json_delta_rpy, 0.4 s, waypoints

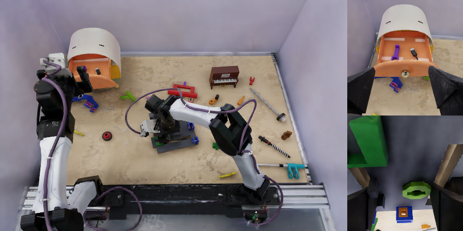R 281 0 29, 7 5 -100, 97 23 8, 76. L 347 354 336, 98 12 -14, 12 -99 1, 86. Camera -162 13 966, 49 -1 -87, -1 -100 0

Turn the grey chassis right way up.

{"right": {"position": {"x": -14.2, "y": -11.3, "z": 7.3}, "rotation": {"roll": -3.3, "pitch": 3.2, "yaw": 2.3}, "grip": 0.39}, "left": {"position": {"x": -0.1, "y": 0.0, "z": -0.2}, "rotation": {"roll": 0.0, "pitch": 0.1, "yaw": 0.0}, "grip": 0.94}}
